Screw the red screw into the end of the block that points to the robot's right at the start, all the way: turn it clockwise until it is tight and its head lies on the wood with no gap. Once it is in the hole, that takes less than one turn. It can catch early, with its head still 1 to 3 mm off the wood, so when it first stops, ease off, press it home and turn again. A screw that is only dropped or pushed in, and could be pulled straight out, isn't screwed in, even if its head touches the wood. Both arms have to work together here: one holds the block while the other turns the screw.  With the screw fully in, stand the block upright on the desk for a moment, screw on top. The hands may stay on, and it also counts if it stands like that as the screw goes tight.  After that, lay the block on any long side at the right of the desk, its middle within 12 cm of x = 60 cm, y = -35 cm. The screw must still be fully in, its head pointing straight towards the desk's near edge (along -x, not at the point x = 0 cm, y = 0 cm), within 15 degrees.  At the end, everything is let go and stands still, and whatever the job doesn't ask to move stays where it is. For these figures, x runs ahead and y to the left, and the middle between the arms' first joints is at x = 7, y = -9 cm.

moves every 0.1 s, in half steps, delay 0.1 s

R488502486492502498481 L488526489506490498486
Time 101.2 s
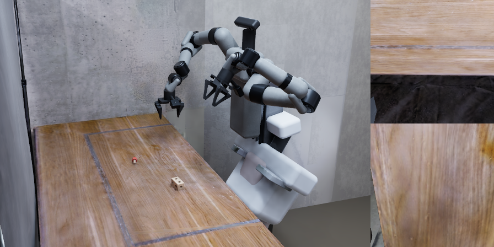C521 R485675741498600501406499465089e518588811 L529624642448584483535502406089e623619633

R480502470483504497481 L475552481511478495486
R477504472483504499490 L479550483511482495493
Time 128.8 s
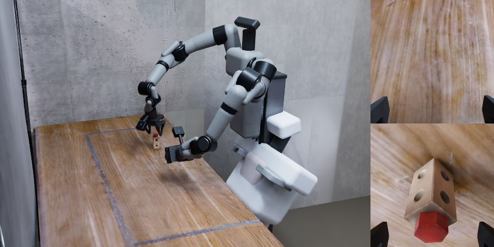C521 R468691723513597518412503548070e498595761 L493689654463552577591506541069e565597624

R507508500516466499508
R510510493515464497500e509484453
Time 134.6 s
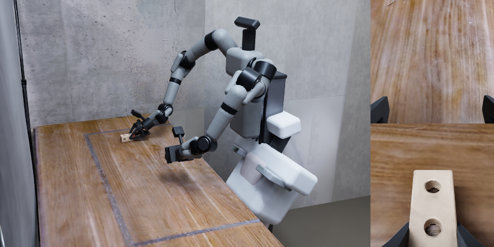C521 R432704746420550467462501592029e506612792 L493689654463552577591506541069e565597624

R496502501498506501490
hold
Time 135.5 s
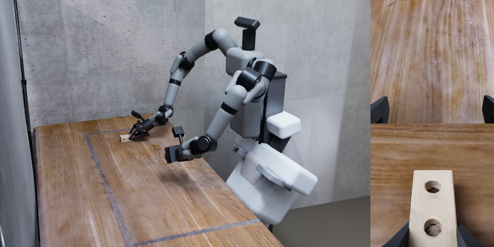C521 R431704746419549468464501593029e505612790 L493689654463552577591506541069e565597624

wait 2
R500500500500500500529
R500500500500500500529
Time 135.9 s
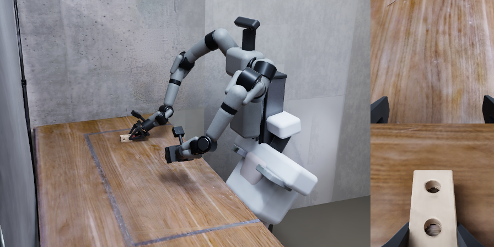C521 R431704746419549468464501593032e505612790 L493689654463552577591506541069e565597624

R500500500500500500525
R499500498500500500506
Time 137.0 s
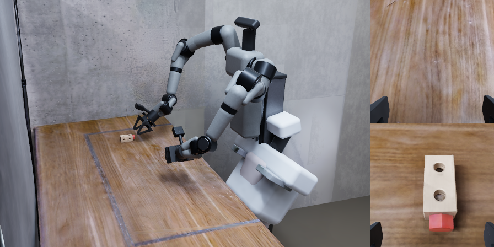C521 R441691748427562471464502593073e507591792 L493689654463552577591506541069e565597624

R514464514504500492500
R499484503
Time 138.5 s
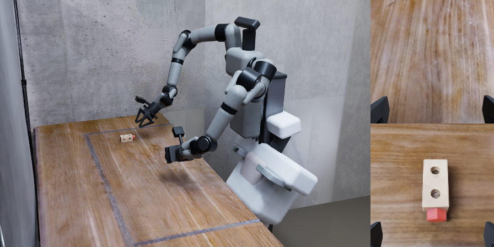C521 R443687750429565472464501593073e509585793 L493689654463552577591506541069e565597624

done
